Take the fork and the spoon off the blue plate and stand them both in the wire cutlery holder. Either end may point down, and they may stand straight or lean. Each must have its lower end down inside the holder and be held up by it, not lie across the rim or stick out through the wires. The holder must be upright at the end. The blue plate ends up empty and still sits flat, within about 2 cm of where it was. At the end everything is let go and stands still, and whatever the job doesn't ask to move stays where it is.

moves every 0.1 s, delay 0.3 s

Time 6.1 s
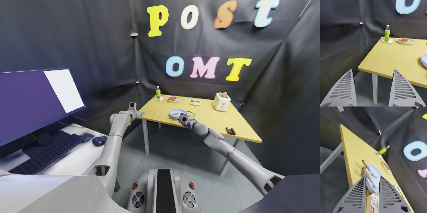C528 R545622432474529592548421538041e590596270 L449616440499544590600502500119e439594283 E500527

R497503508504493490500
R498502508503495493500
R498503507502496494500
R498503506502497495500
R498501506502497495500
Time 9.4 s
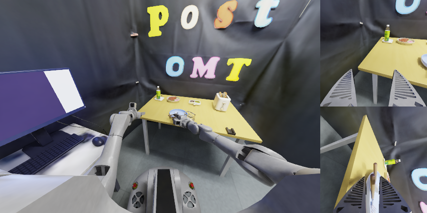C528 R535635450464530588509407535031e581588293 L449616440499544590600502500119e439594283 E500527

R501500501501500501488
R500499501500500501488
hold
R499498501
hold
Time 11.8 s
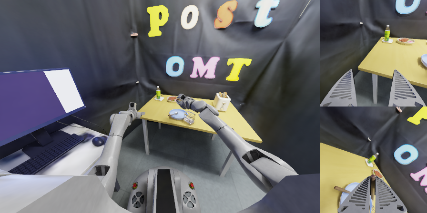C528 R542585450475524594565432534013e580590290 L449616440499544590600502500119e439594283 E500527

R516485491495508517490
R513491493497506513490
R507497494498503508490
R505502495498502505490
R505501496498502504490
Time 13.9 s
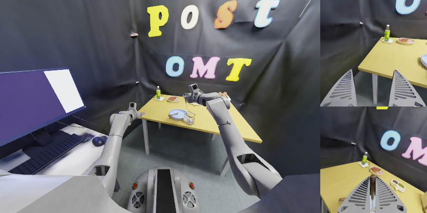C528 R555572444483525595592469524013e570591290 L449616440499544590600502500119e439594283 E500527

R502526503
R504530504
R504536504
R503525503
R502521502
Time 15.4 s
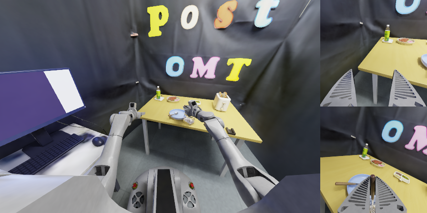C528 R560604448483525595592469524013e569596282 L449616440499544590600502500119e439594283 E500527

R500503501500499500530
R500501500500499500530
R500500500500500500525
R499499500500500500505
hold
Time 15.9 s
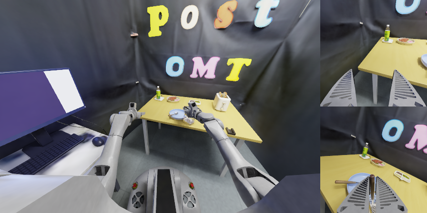C528 R560606448483525595592469524027e569596282 L449616440499544590600502500119e439594283 E500527

hold
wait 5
R501492491
R503483481
R501485478502498493500
R496492480503496486500
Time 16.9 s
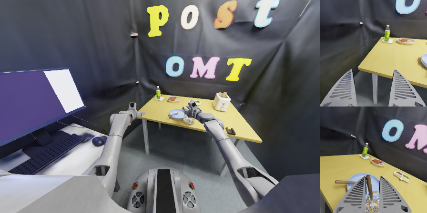C528 R560605448483525595592470525041e570596281 L449616440499544590600502500119e439594283 E500527

R489502484503495482500
R486506488503494482500
R481510491503494482500
R479512494504495482500
R476516496504495483500
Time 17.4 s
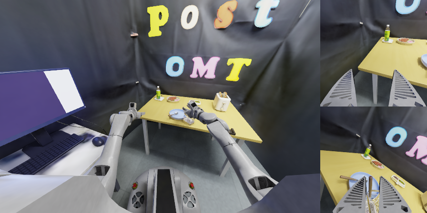C528 R558601439482524595583452528041e575598274 L449616440499544590600502500119e439594283 E500527

R476521498503495483500
R475523501503495482500
R475520505504494482500
R475520507504494482500
R477521509505495482500
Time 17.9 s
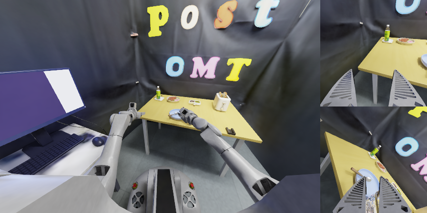C528 R546610436480525595562428532041e579599271 L449616440499544590600502500119e439594283 E500527

R486511508503497490500
R489509509503497491500
R486512510503496489500
R486513509503496489500
R491507510503498492500
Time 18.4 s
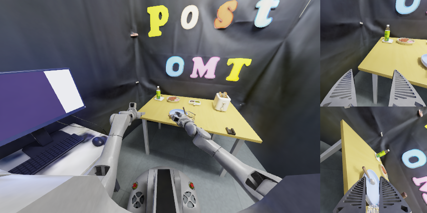C528 R535620438479525595538413531041e579598275 L449616440499544590600502500119e439594283 E500527

R492507509502498494500
R493506509501498495500
R495503508501498496500
R495501507502499497500
R495502506502499497500
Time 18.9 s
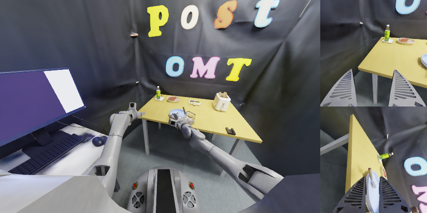C528 R531628441479526594524408530041e577596279 L449616440499544590600502500119e439594283 E500527

R494503505501498497500
R495502505501498497500
R495501505502499497500
R496499503
R496498502
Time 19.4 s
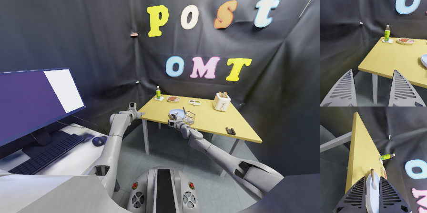C528 R530630444478526594519406530041e575595282 L449616440499544590600502500119e439594283 E500527

R498498501
R498498501
R497498501
R497498501
R498498501
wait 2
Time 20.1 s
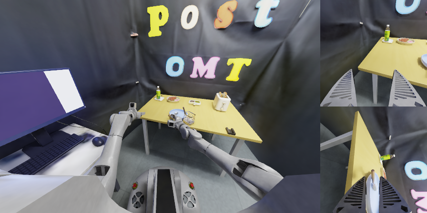C528 R529631444478525594517406529041e574595283 L449616440499544590600502500119e439594283 E500527

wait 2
R497503512
R495505521
R494502523500499500500
R496500514
R497500511
R497502511
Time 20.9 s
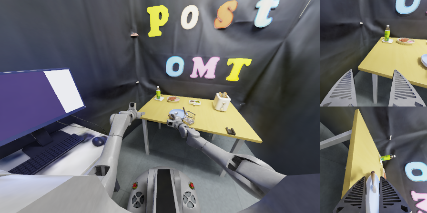C528 R527632449478525594515405528041e571593287 L449616440499544590600502500119e439594283 E500527

R497502511
R497501510
R497501508
R498501507
R498502507
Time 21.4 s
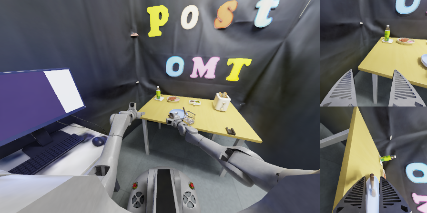C528 R526633455478525594515405528041e566589293 L449616440499544590600502500119e439594283 E500527

R498502507
R498500505
R499499503500500501460
R500500501500500501460
R500501500499501501479
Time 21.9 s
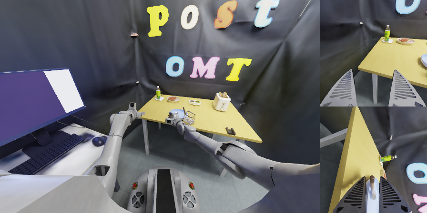C528 R525634458477525594515405528041e563587297 L449616440499544590600502500119e439594283 E500527

R500501500499501501487
R500501500499500501488
R501502500500500500488
hold
hold
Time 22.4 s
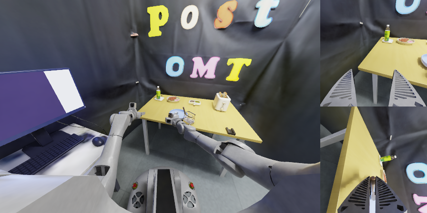C528 R525633459477524594515405528013e562586297 L449616440499544590600502500119e439594283 E500527

hold
hold
R500487499499500501490
R501474499498501502490
R508460497496502508490
R512454494494503512490
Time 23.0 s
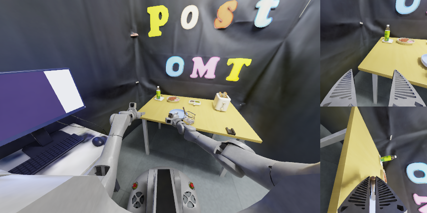C528 R524633459477525594515405529013e563586297 L449616440499544590600502500119e439594283 E500527

R517449490492503514490
R518449487491503516490
R523450485491504517490
R525453482490504517490
R529458479490503516490
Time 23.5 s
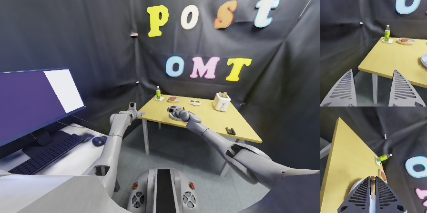C528 R528610456475530592533413538013e572588295 L449616440499544590600502500119e439594283 E500527

R531461478491503516490
R533467477491504516490
R534470477490504517490
R536474477490504517490
R537476478490504516490
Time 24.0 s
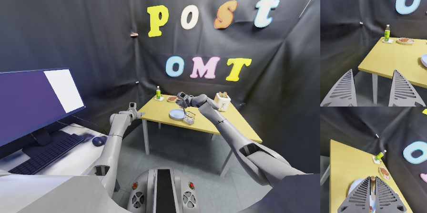C528 R541587447470538588559435548013e580586295 L449616440499544590600502500119e439594283 E500527

R534483481491503515490
R530486486493503513490
R524489490494502510490
R514492495497501506490
R514494496498502504490
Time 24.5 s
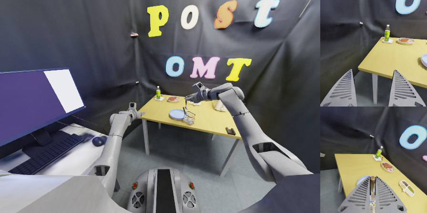C528 R558576436463543582576463553013e586583296 L449616440499544590600502500119e439594283 E500527

R514497493497502505490
R514497493497501505490
R511497494498501504490
R511499496498501503490
R509499496499501503490
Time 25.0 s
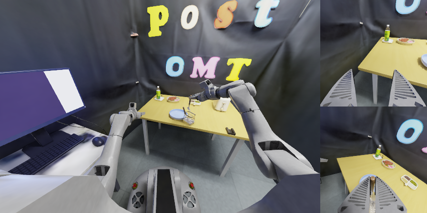C528 R564573433460544580581475554013e589581297 L449616440499544590600502500119e439594283 E500527

R509499497499501503490
R508500496498501503490
R508501496498501503490
R507500497
R504500499
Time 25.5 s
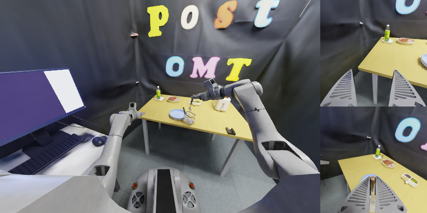C528 R568572431459544580582481553013e590580297 L449616440499544590600502500119e439594283 E500527

R503502499
R502501499
R502501499
R502501499
R502501499
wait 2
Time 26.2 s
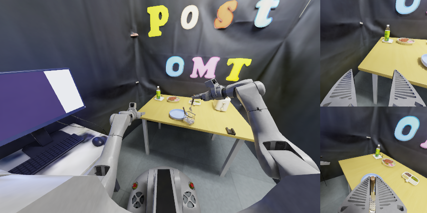C528 R570572430458544579583483553013e591580297 L449616440499544590600502500119e439594283 E500527

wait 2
R502515502
R504529504
R505538505
R504539504
R503539502
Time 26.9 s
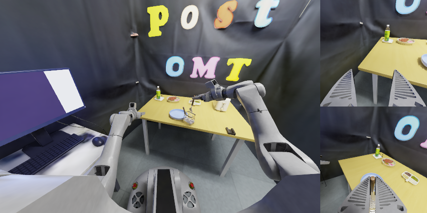C528 R571575430458544580583483553013e591581296 L449616440499544590600502500119e439594283 E500527

R502538501
R502527501
R502522501
R502520501
R501520501
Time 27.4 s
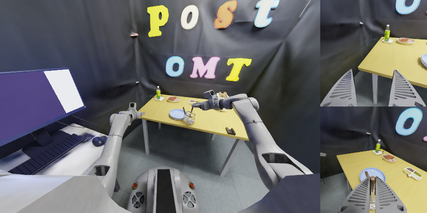C528 R572592431458544579583483553013e588587290 L449616440499544590600502500119e439594283 E500527

R501516501
R502513501
R502510501
R501509502
R501508502
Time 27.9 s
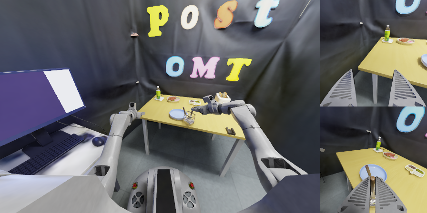C528 R573600431458544579583483553013e587589287 L449616440499544590600502500119e439594283 E500527

R501508501
R501508501
R501506501
R500504501500500500530
R500502501500500500530
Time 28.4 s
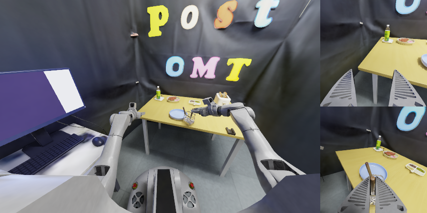C528 R573604432458544579583483553013e586590286 L449616440499544590600502500119e439594283 E500527

R500501501500500500524
hold
hold
hold
hold
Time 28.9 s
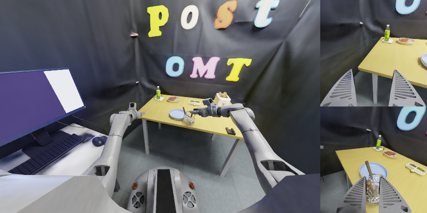C528 R573605432458544579583483553041e586590286 L449616440499544590600502500119e439594283 E500527

hold
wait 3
R503490494500500500521
R507481486500500500521
R514471477500500499512
R516468471
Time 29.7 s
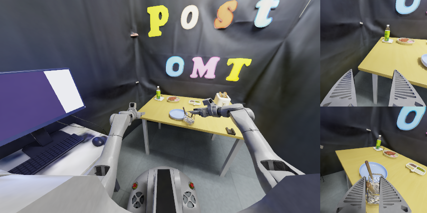C528 R573605431458544579583483553045e587590286 L449616440499544590600502500119e439594283 E500527

R515469472
R513474475
R507486485
R503497494
R500502498
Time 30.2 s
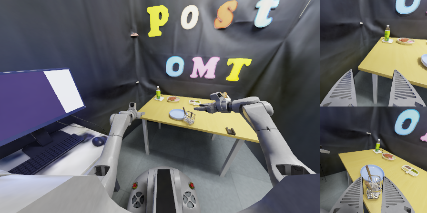C528 R579589421458544580583483553060e593589282 L449616440499544590600502500119e439594283 E500527

R500502498
R500502498
R500502498
hold
hold
hold
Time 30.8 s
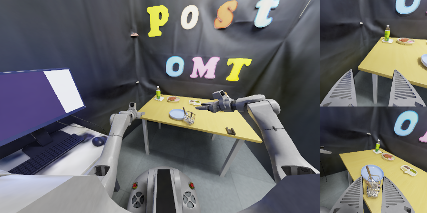C528 R580587418458544579583482553060e595589281 L449616440499544590600502500119e439594283 E500527

hold
hold
hold
hold
hold
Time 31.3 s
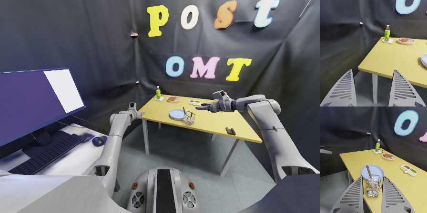C528 R580587418458545579583483553060e595589281 L449616440499544590600502500119e439594283 E500527

hold
hold
hold
hold
hold
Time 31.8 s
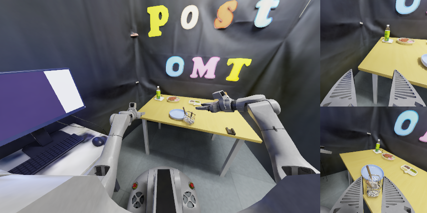C528 R580587418458545579583483553060e595589281 L449616440499544590600502500119e439594283 E500527

hold
hold
hold
hold
hold
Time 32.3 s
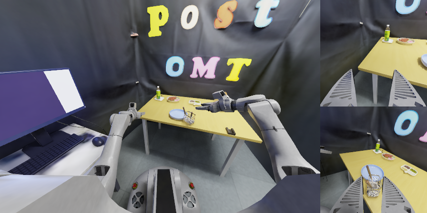C528 R580587418458545579583483553060e595589281 L449616440499544590600502500119e439594283 E500527

done
